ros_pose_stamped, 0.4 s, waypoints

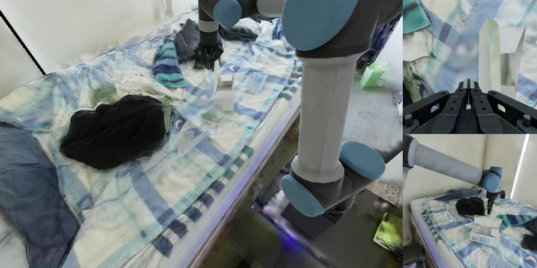R 638 -79 261, 1 1 -100, -75 -66 -1, 1. Camera 70 503 747, 48 -44 -76, -70 -71 -4
pose: {position: {x: 0.6381, y: -0.0793, z: 0.2608}, orientation: {x: -0.911, y: 0.412, z: -0.002, w: 0.004}}
gripper: {position: 0.0011}

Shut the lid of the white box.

pose: {position: {x: 0.6183, y: -0.0980, z: 0.2463}, orientation: {x: -0.911, y: 0.412, z: 0.001, w: 0.000}}
gripper: {position: 0.0000}
